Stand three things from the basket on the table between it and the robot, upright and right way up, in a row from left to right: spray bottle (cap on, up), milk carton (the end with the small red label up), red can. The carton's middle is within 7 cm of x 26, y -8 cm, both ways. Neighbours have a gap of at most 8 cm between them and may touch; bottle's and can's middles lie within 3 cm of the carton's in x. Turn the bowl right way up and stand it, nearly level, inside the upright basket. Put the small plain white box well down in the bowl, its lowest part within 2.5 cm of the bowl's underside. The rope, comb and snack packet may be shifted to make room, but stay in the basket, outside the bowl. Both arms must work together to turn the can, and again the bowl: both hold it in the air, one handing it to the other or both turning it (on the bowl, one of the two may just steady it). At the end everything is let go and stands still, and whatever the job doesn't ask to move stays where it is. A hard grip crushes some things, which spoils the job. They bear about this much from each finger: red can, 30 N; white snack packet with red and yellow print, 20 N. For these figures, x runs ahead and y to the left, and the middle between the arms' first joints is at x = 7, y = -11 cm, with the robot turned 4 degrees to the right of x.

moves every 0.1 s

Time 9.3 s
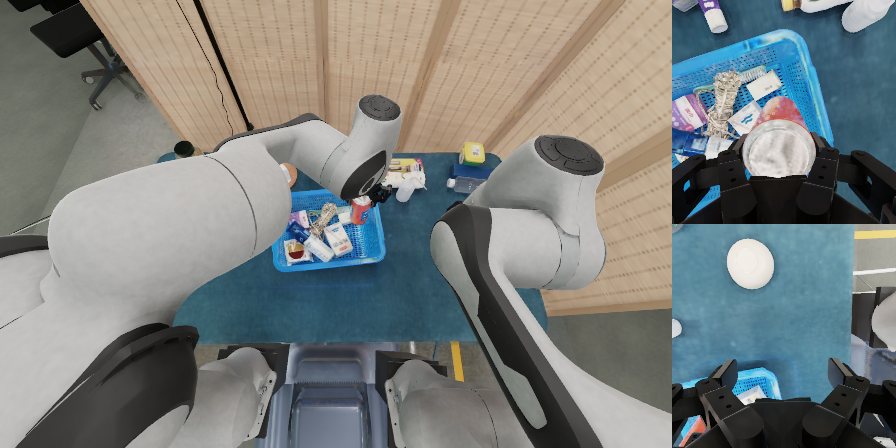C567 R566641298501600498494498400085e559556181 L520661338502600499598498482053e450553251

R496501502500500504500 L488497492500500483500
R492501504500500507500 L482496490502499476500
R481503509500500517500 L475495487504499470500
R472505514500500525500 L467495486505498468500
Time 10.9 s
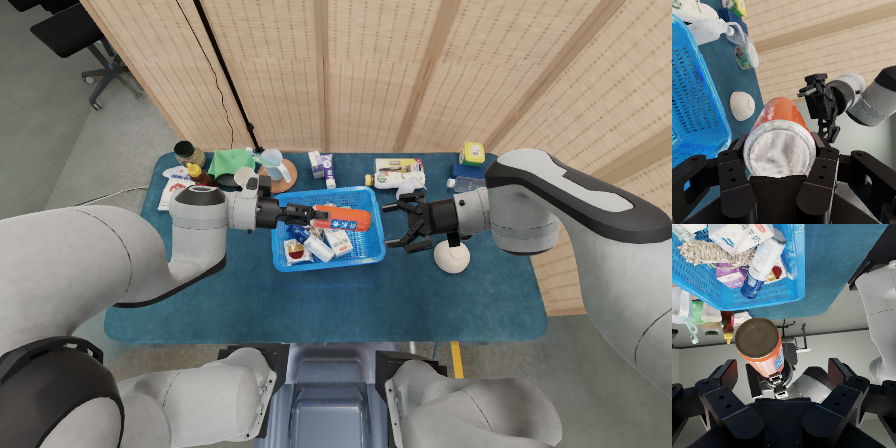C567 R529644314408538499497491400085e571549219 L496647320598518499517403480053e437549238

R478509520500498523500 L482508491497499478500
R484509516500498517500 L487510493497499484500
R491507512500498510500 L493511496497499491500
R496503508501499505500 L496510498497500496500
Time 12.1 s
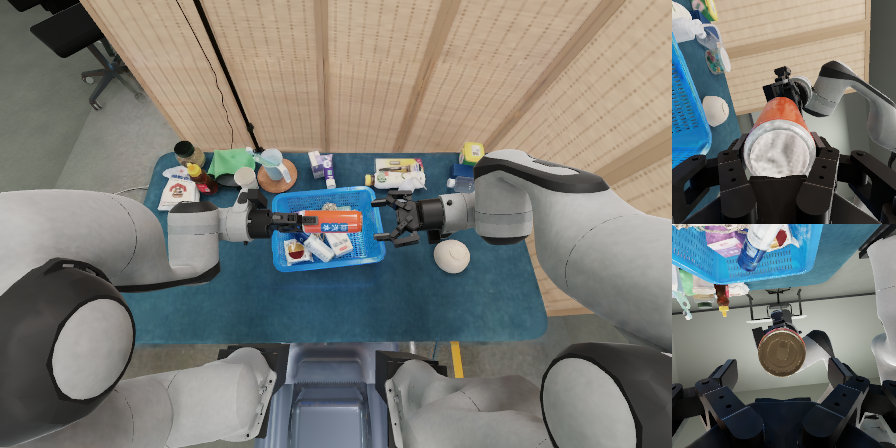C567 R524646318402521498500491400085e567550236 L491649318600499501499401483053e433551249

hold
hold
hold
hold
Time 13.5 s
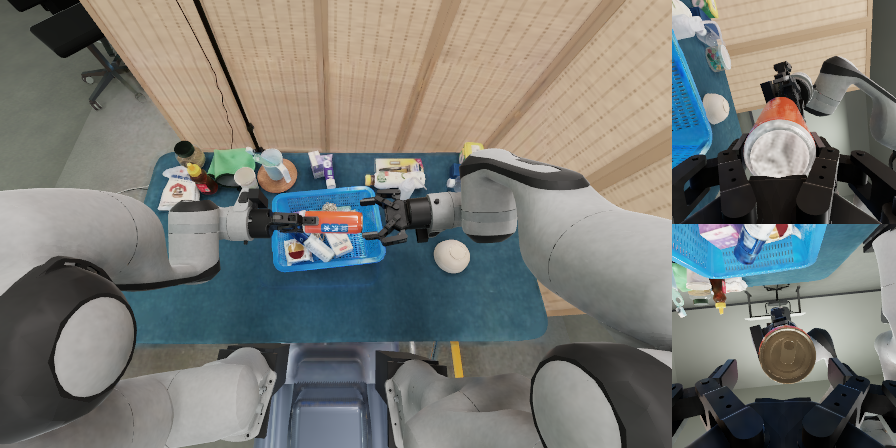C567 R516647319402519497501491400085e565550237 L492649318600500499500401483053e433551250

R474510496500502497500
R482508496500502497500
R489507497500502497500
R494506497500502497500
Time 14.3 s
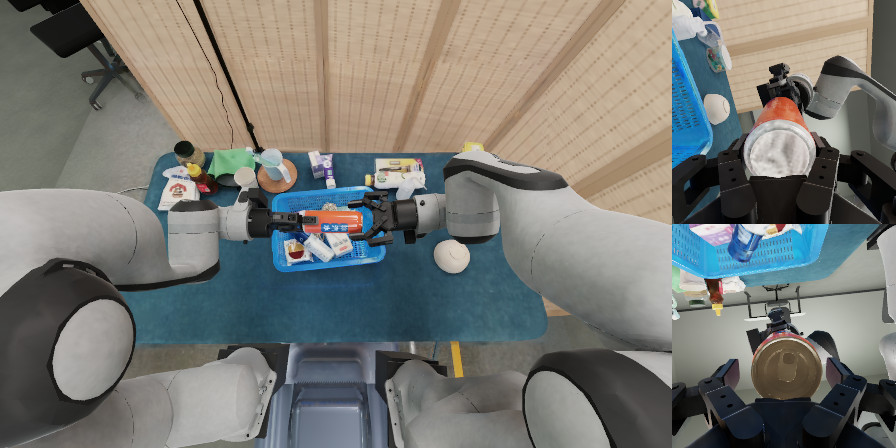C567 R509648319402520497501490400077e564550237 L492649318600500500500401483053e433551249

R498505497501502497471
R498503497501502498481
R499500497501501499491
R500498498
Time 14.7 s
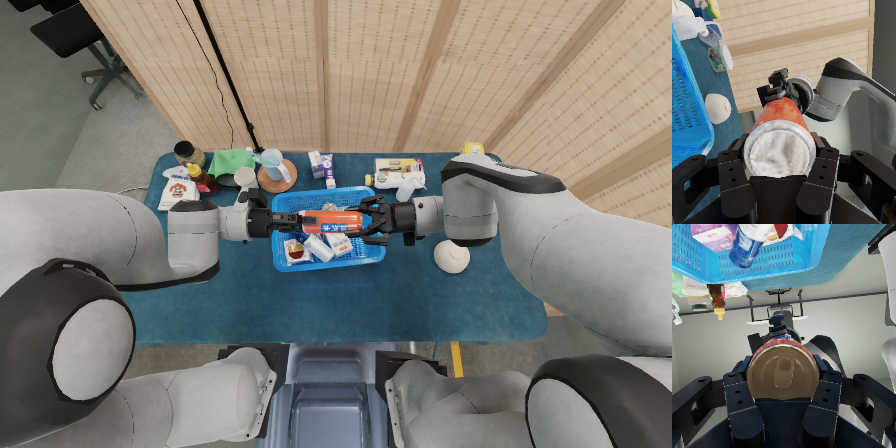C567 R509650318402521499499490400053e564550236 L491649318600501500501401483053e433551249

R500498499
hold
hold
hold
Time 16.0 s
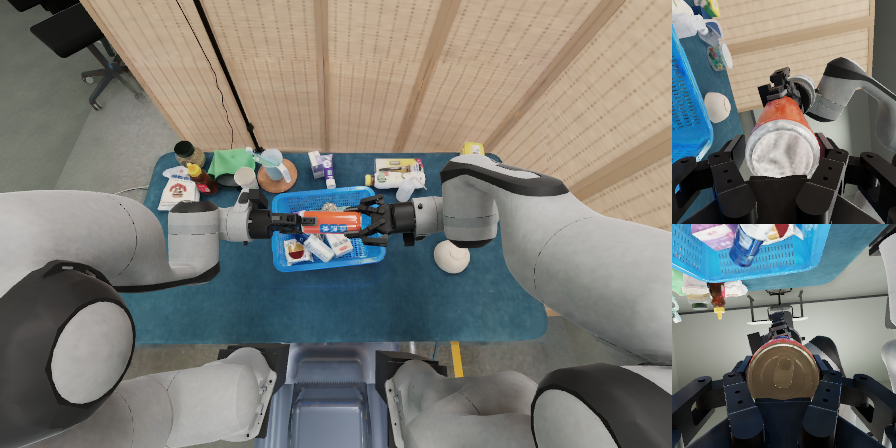C567 R508649318402522499500492400053e564550235 L492649317600501499500401483067e433551249

R502500501 L500499502501499499506
R503501502 L487498504
R503501502 L475498504
R503501499498501497500 L462502505498498503500
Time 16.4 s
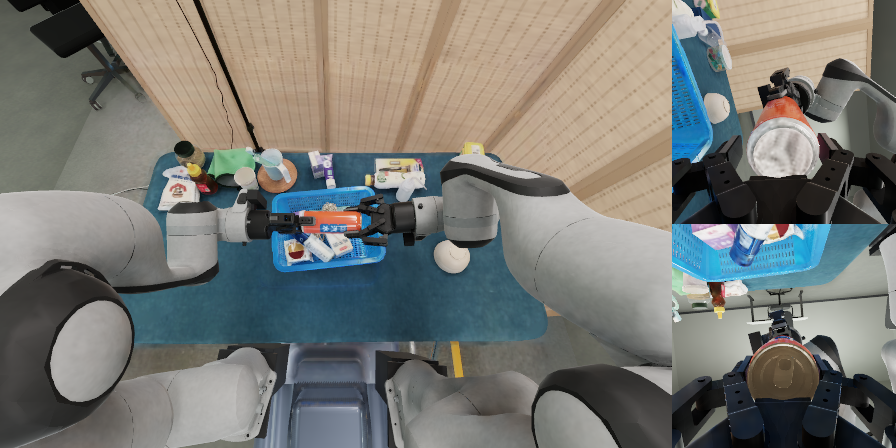C567 R509649318402522499499492400053e565550234 L490649317600500500500401484070e433551249

R502502495497502494500 L453506505495497507500
R501504487495504485500 L461511507489494514500
R500505477493505477500 L473515509484491520500
R498503468492507470500 L486518509481489525500
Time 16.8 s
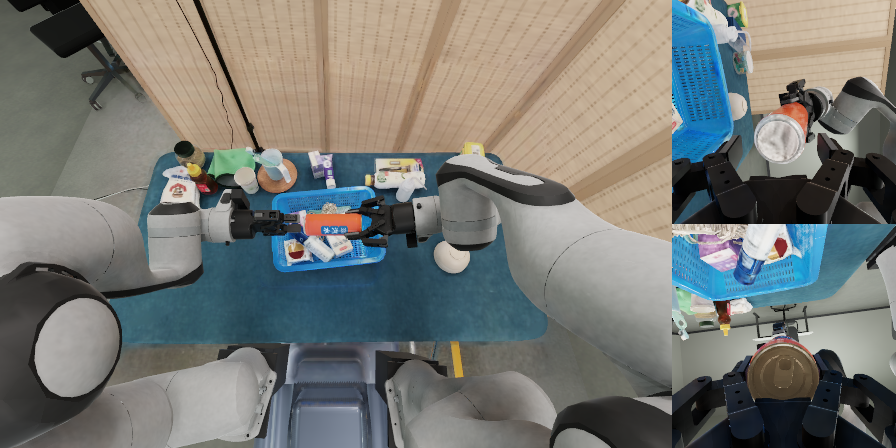C567 R509652316406535500495488401053e566549228 L480654320599511506511401496070e432550246

R497499462492508467500 L493518506479488528500
R498498460493509466500 L496518503479488529500
R500499459493510466500 L496518503478487529500
R503501460493510466500 L495519503479487529500
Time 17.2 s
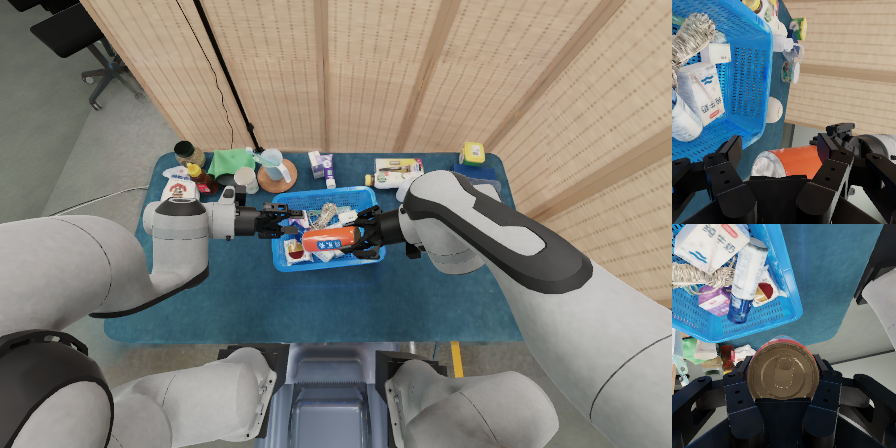C567 R507652307423564501484482403053e570549207 L480660323592538512535409521070e436548235

R506504462494511465500 L493520504479487529500
R508505465494511465500 L491521504479487529500
R508506467495511465500 L491521506479487529500
R508506468495511465500 L490521507479487529500
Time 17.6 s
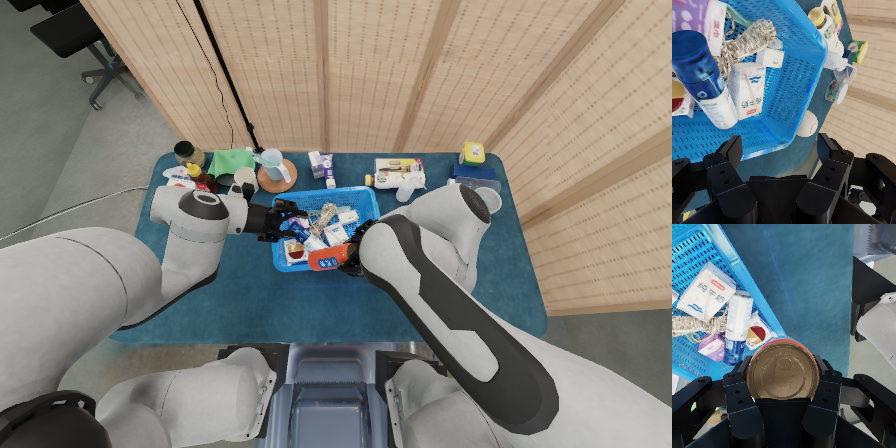C567 R507653296450587499471483406053e568552191 L479667323577563509553429546070e439548228

R508506469495511465500 L491520510479486529500
R508505468494511465500 L491518513480486529500
R508504468493511465500 L492518515480486528500
R507503471493511466500 L492519517480486528500
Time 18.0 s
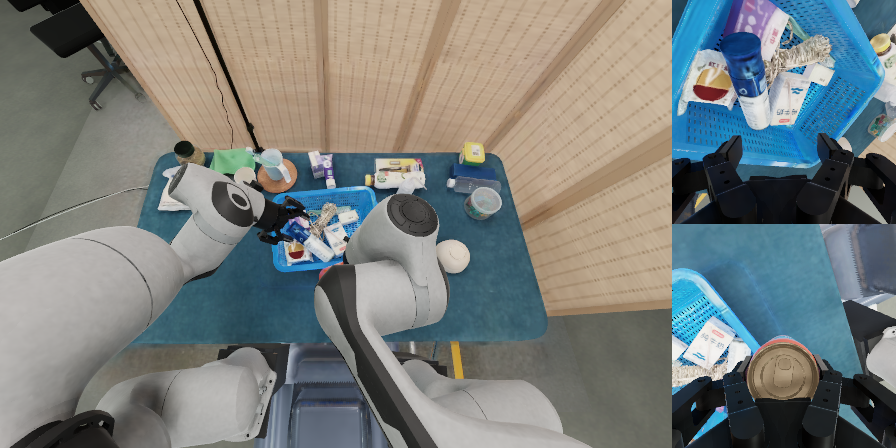C567 R508656286483598496458489410053e562555183 L477672323555583500563459566070e442548229

R505503473493510467500 L492521519480486527500
R503513479494508471500 L492523521480486527500
R502523483495507475500 L492525523481486526500
R500541490496505483500 L493534522486489519500
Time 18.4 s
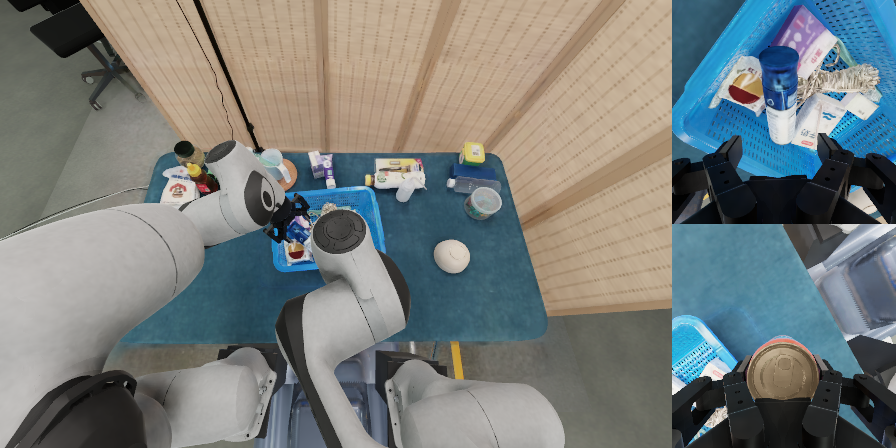C567 R510661278510599492449499414053e555555183 L476678324531594487560491579070e443549237

R499556495496504488500 L495542520491493511500
R498562501497503494500 L496534516495496505500
R498566504498502497500 L495524515499498503500
R498554504 L495511515
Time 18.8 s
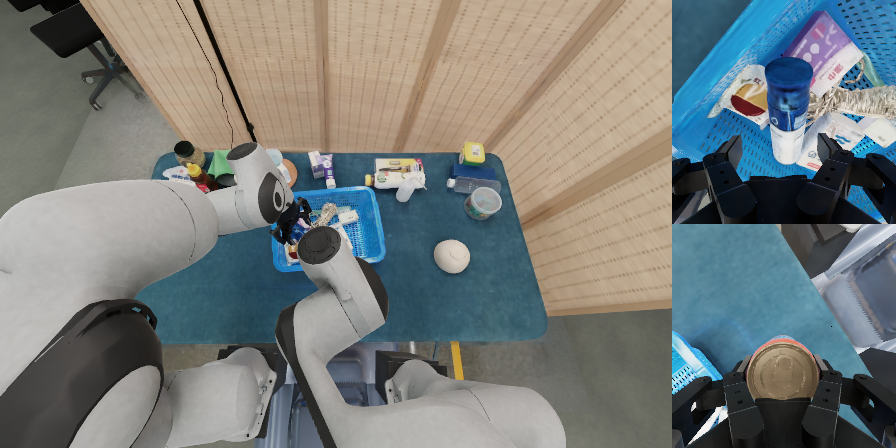C567 R510677276518598489447500415053e550552194 L476688325526595481557501582070e442551248

R497541503 L496502515
R495524503 L496498514503499501500
R495513504 L496498513503499501500
R495506505 L496499511
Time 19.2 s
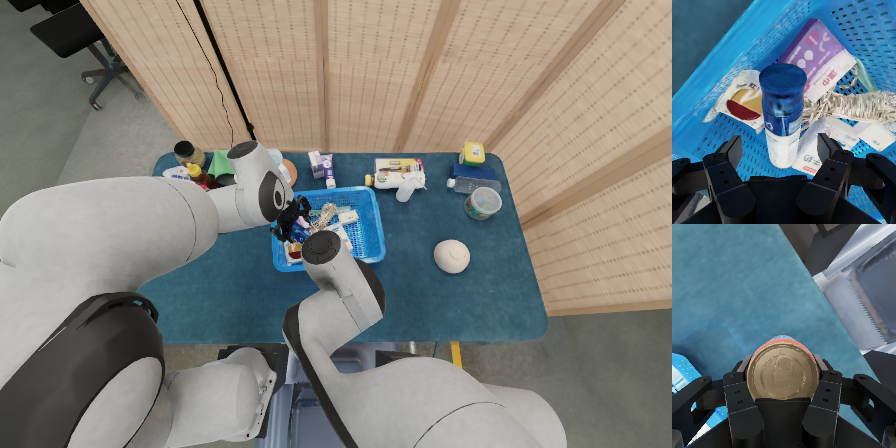C567 R510684276517598486446498416053e548550203 L475688327526595482557500582070e441551249

R496503505 L497500507
R496502505 L499502503
R497502505 L500502501
R497502504 L501502499
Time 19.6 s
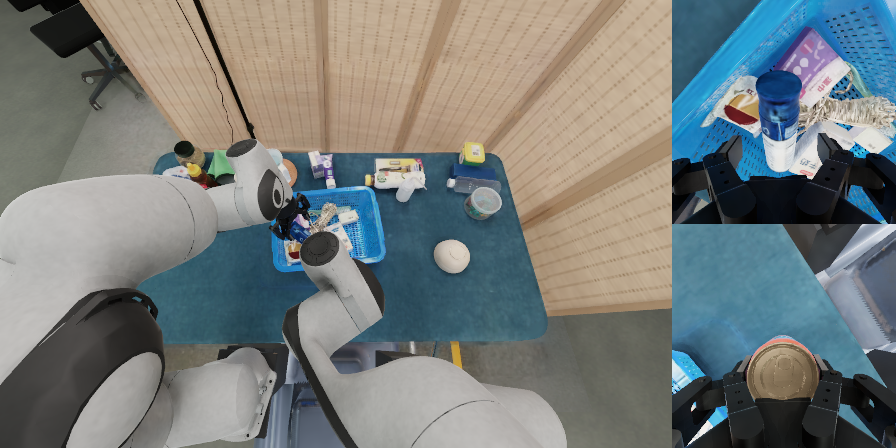C567 R510684277518598488446500416053e548550204 L475688329525595483556500583070e441551250

R498502502
R498501501
hold
hold
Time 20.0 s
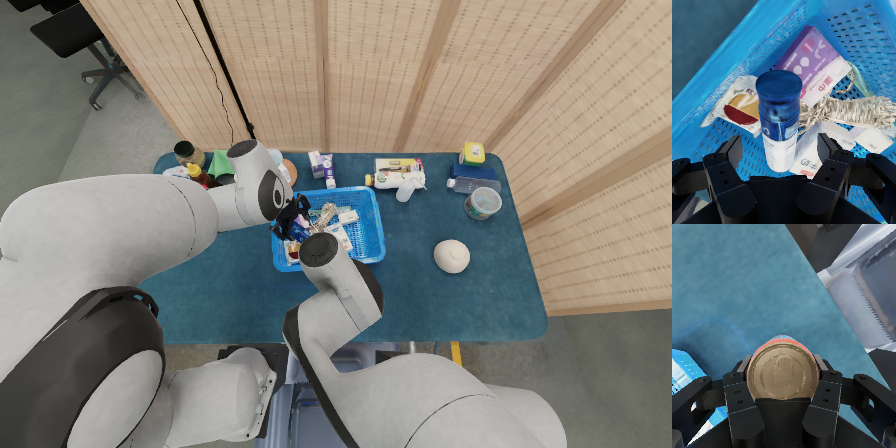C567 R510685277518598489446500416053e548550205 L475688328525595483557500583070e441552250

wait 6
R501503499 L501504499
R500506500 L502509498
R500511500499500499500 L506523495499501499500
R499515500 L510537492
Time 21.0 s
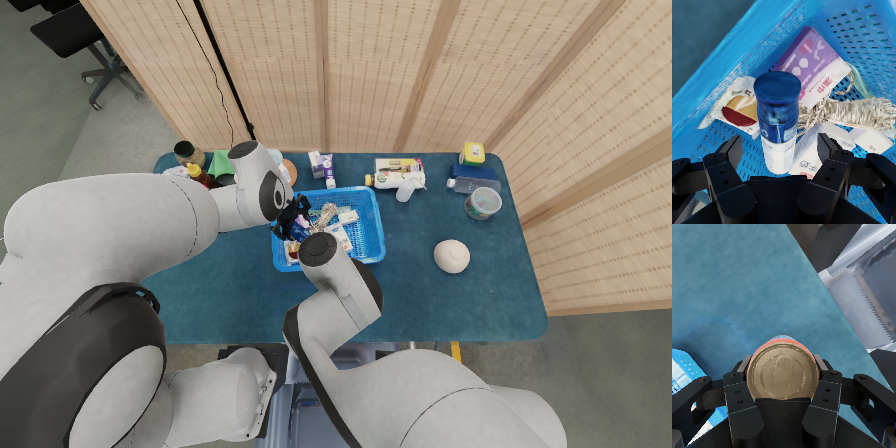C567 R510686277518598489446500416053e548550206 L475690329525595483556499583070e441552252

R499515500 L512544489498501498500
R498512500 L513547488498502498500
R498508500 L512540490498502498500
R498504500 L510532492
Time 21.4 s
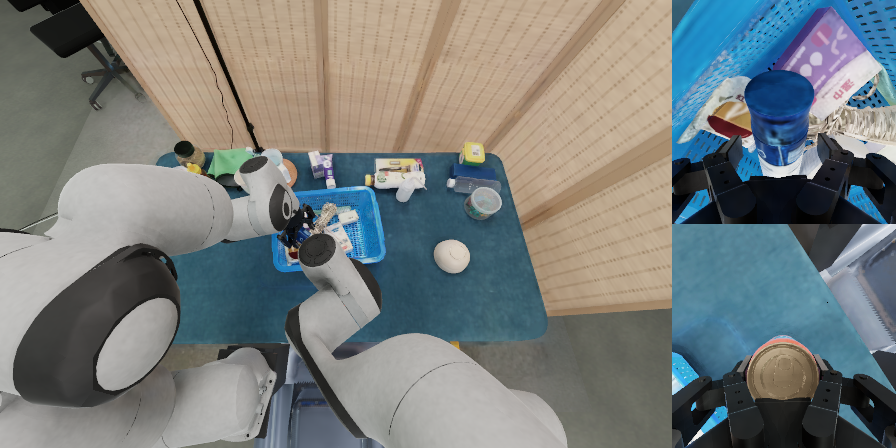C567 R510689277519597488446500416053e547549210 L478702326526595481556501583070e440556261

R498502501500500500532 L508521495
R499502500500500500532 L506513497
R499502500500500500529 L504507499
R500502500500500500520 L504503499
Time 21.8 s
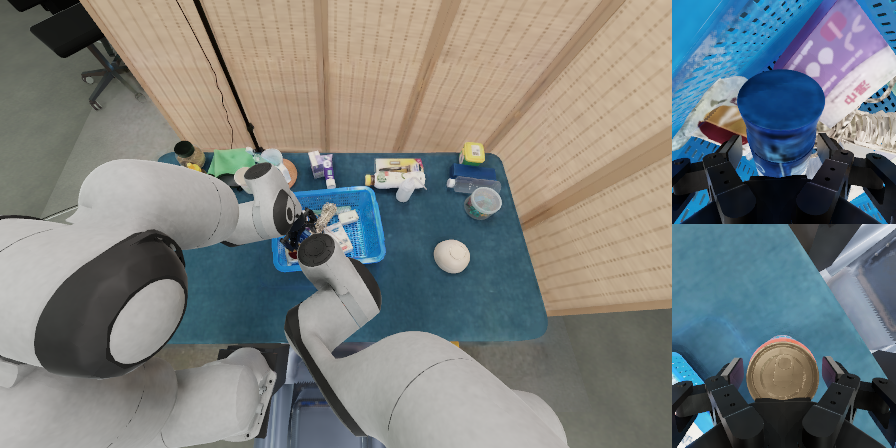C567 R509689277519597487446499416079e547549211 L479706325526595481556502583070e440558264

R500501500500500500510 L503502500501502498460
L503502499501502498460
L503502499501502498460
L503502498500501499460
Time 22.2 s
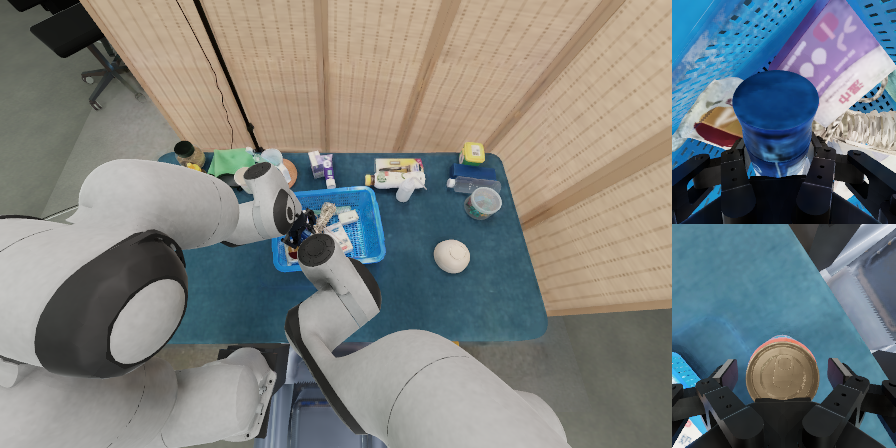C567 R509690277519597487446499416085e547549211 L479705326527595482557500582048e440558264

L502503496499501499460
L501503496499500500460
L501495496499500500460
L500486496499500500460
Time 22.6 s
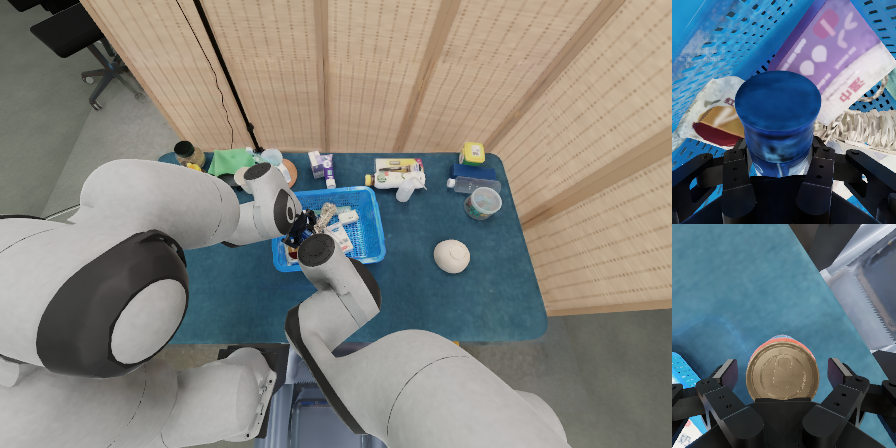C567 R509690277519597487446499416085e547549211 L480705326527594482557499582046e440557264

L500464496
L500441497
L499422496500502500490
L497410497502502500490
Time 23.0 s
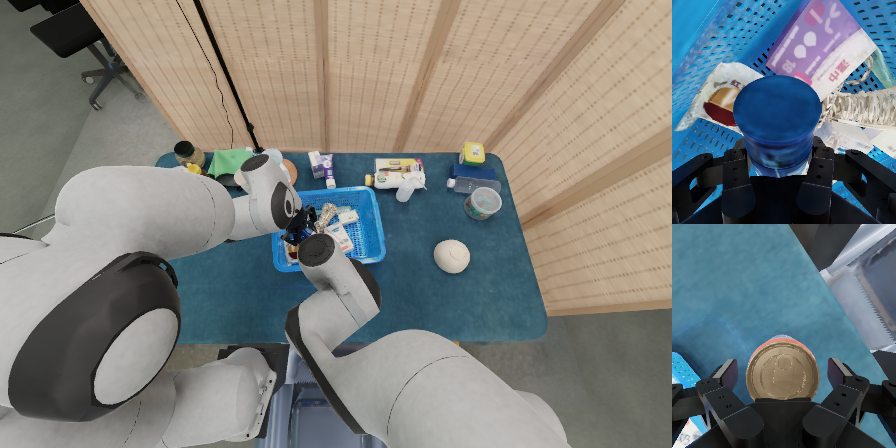C567 R509690277519597487446499416085e547549211 L481695325528594480559500581046e441554256

L493416495505506498490
L490427490507510496490
L486447484510516493490
L482464478512521492490
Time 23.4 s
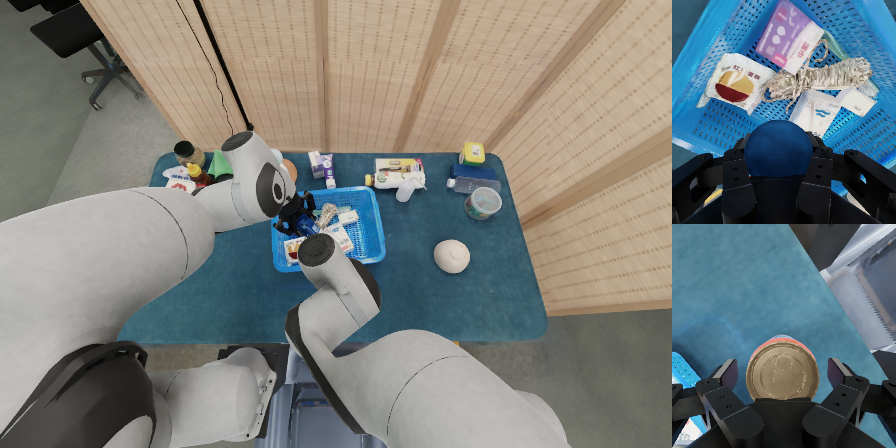C567 R509690277519597487446499416085e547549211 L480676326532594485567489574045e443549240

L480478472514526490490
L479486468515528490490
L479489465515530489460
L479491464516531489460
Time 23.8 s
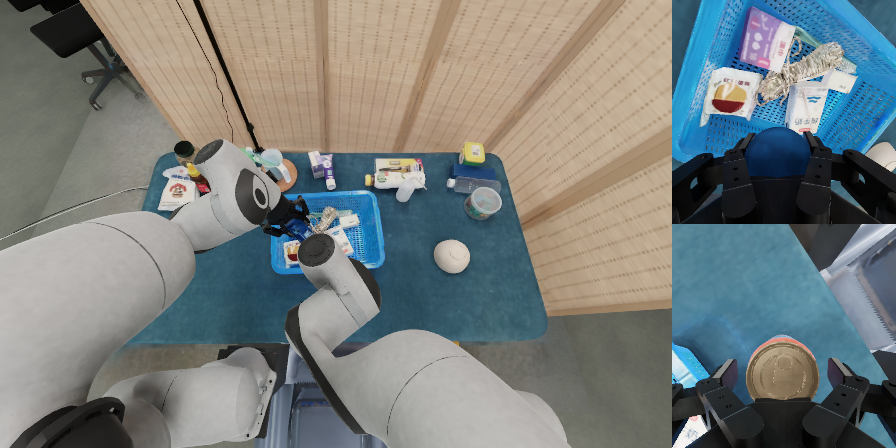C567 R509690277519597487446499416085e547549211 L476672323540591492581469551044e442548230

R500491500 L480491464516531489460
R500482500 L480492463516532489490
R501463501500498500500 L481492462516532489490
R501445500 L481494462516533489490
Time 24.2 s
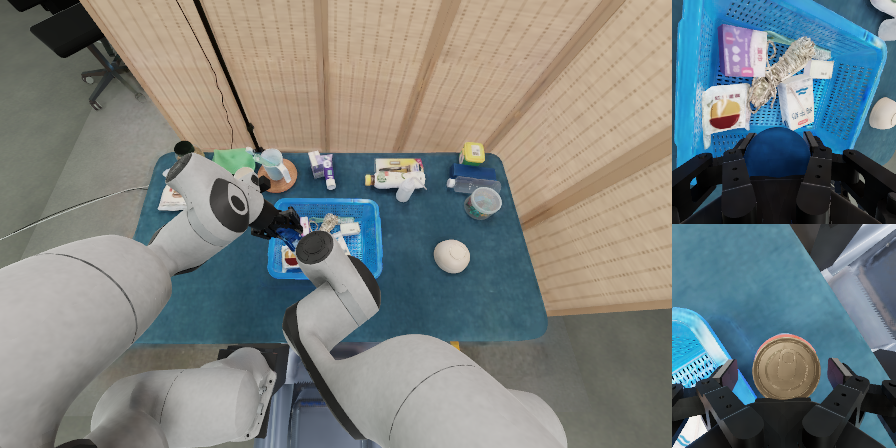C567 R509686279519597488446500416085e547549208 L472670318550587495586452519044e440548223

R500446503499489502500 L481495462517533489490
R499453507498481503500 L482496462517533489490
R498470510497472504500 L482498461517533489490
R499485512495467504500 L481500461516533489490
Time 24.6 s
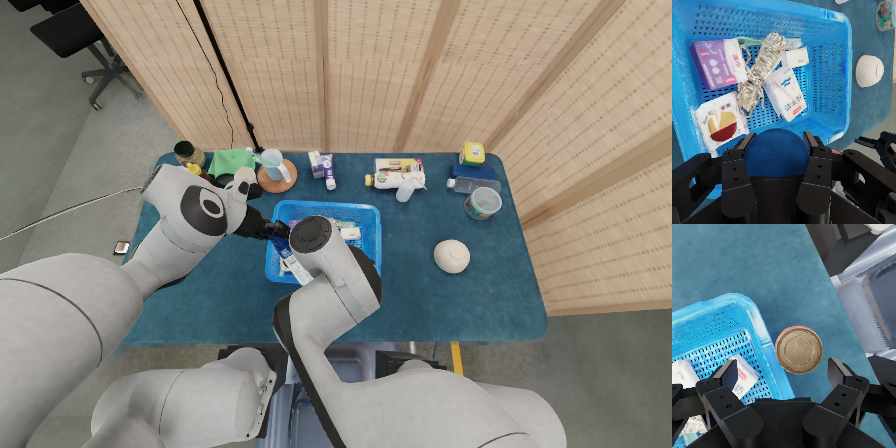C567 R509673283519598493462501408085e550551199 L469667313559580494579441484044e438548218

R500495515494464503500 L482501461516533490490
R499500518493463503500 L482502461517533490490
R495503520493462504500 L484504461517534491490
R493505522493462505500 L485505459517534491490
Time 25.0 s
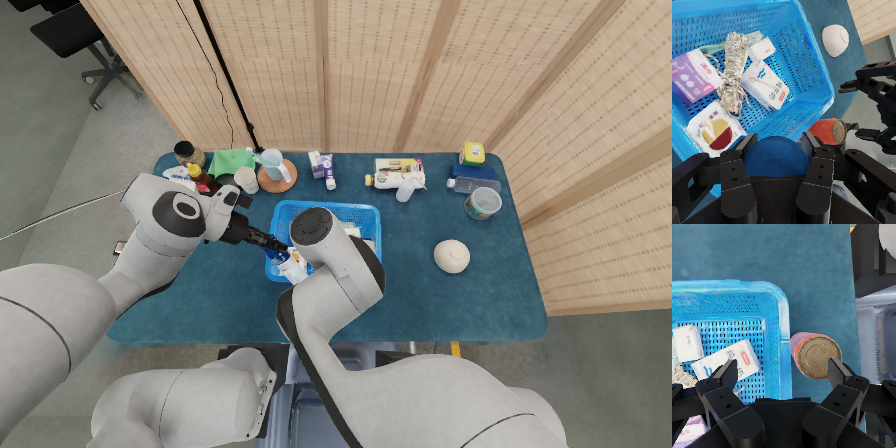C567 R510672289520598497496497400085e550550202 L466664307568572490560437451044e435548216

R492506523494461505500 L489506458516534492490
R492506523494461505500 L490507458517534492490
R492506524494461504500 L491506460517534492490
R492505524494461504500 L492505461517534492490
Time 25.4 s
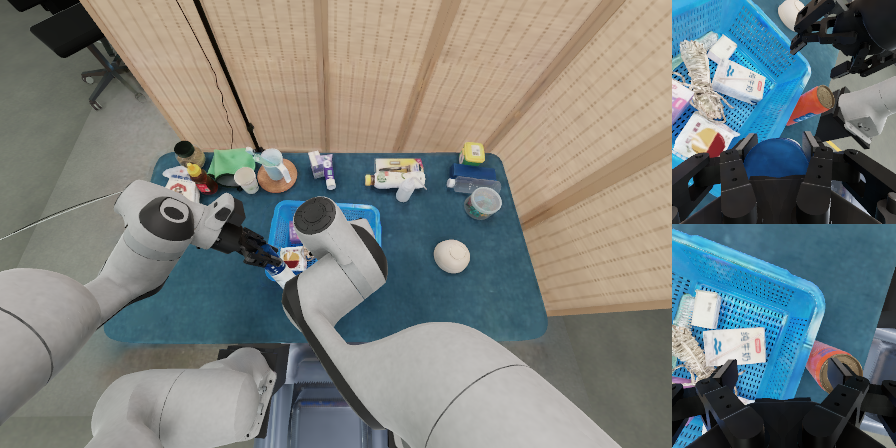C567 R509672297518598500533494406085e551549209 L464664298571568481534444425044e433549215

R492505524494461504500 L495502463516533490490
R492505524494461504500 L498494467516532488490
R492506524494461504500 L498490470516532487490
R492506524494461504500 L497489471516532487490
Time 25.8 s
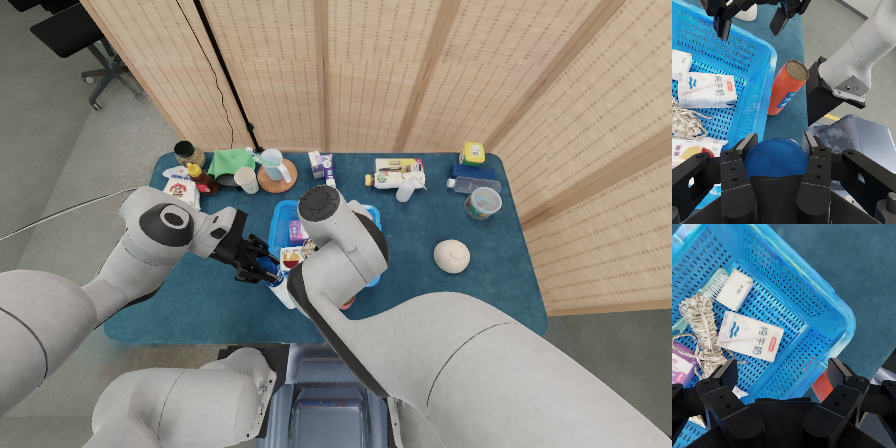C567 R508672304515599503565492425085e551548215 L464665290571564471502457410043e431549216

R492506525495461505500 L496488471515532487490
R492506525495461505500 L496488471515532488490
R492506526495461504500 L496488472515532488490
R493506525495461504500 L495487472515532488490
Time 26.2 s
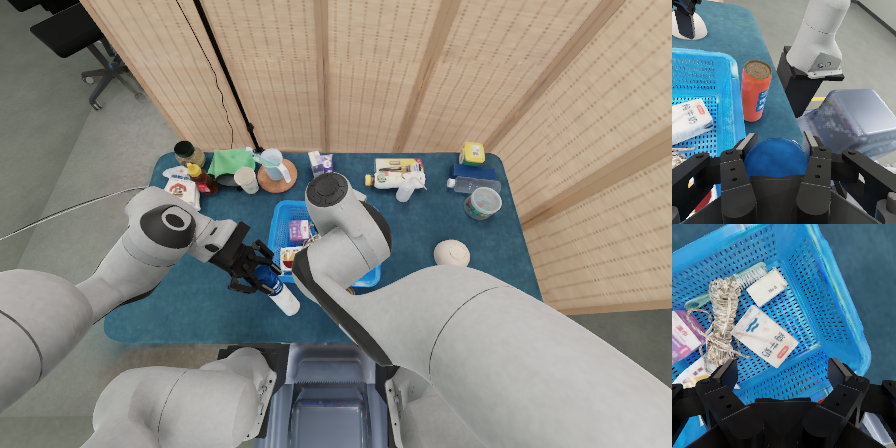C567 R508673312511599504588493454085e552548221 L464664283569561461469476408043e430549216

R492506526495461504500 L495486473515532488490
R492507526495461504500 L494486473516532488490
R492507526495461504500 L494496476514528489490
R492507526495461504500 L494505478512525490490
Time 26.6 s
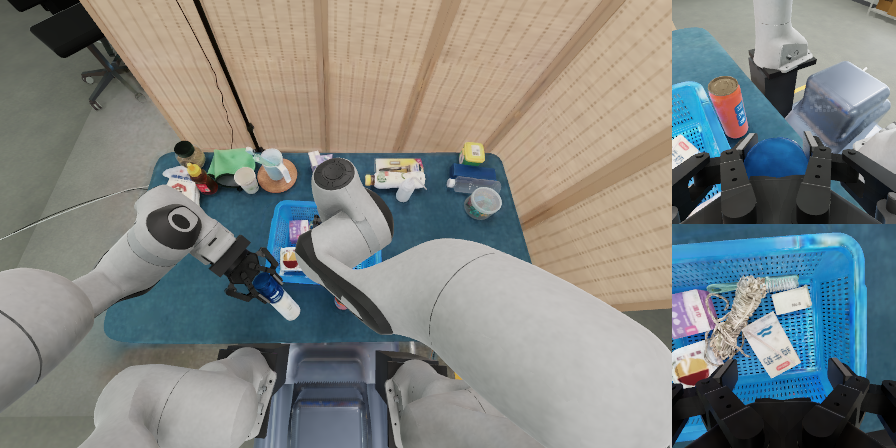C567 R507673319507600504599494490085e552549228 L464664277564560452442496418043e429549217

R492507526495461504500 L494525482508518493490
R491507527495461504500 L494543484505514496490
R491513525495464504500 L494557489502508499490
R492519523495467504500 L495563492500505500490
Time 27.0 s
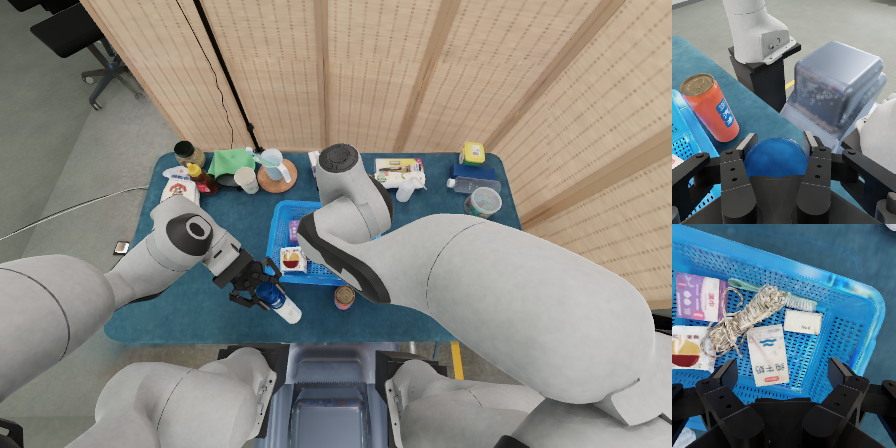C567 R506674326503600503596496526085e552550235 L464675273560561449433505426043e430548225

R493532516496477504500 L496551495498503500490
R494542510497486503500 L497539498498502500490
R496536505498492502500 L497523500
R497525503498495501500 L496516500
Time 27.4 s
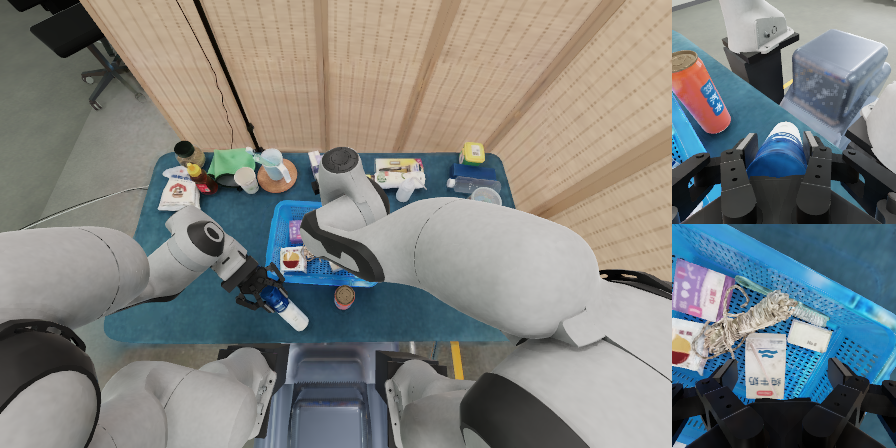C567 R505683329501600501592499539085e551553243 L464685273561559448432505427043e432549238

R498513503499496501500 L497509499
R499504504500497501500 L496507499e503501508
R499501504 L496506499
R500501503 L496506499
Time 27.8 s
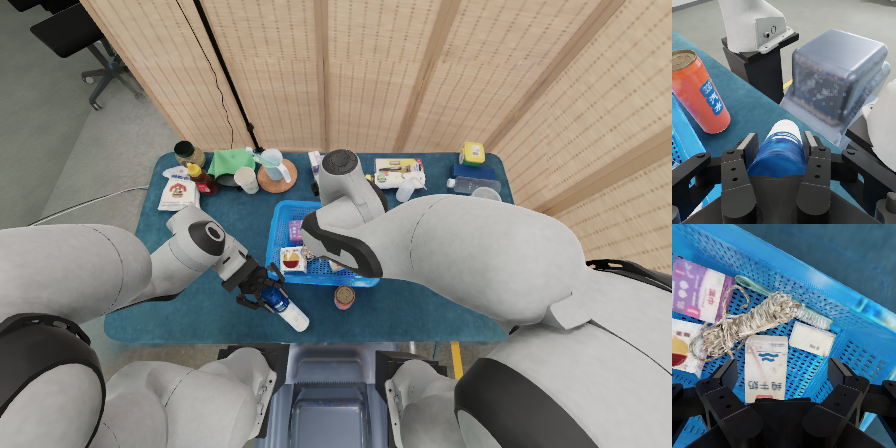C567 R505685329500600501592499540085e551554245 L464686273561559447432505427043e433549239

R500502501 L496506499
R499502500 L496506499
R498502499 L496506499
R497502499 L496506499
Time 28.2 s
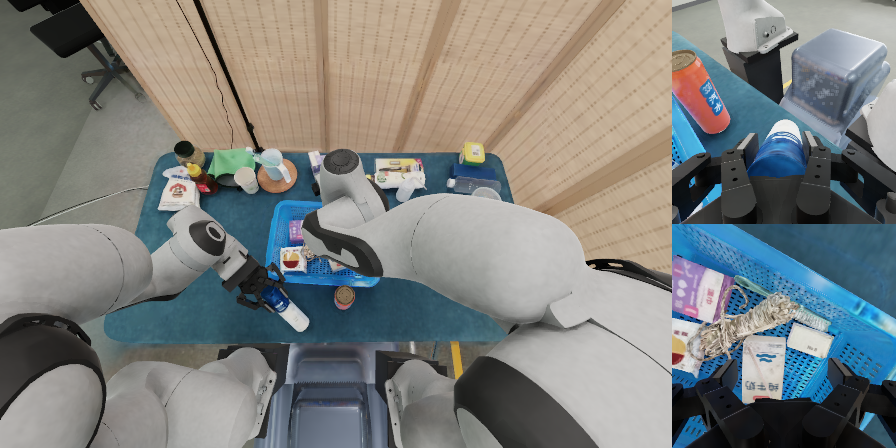C567 R505685330501600501591499542085e551554246 L464686273561559447431505427043e433549239

R498501499 L496506499
L496506499
L496506499
L496506499
L495506499
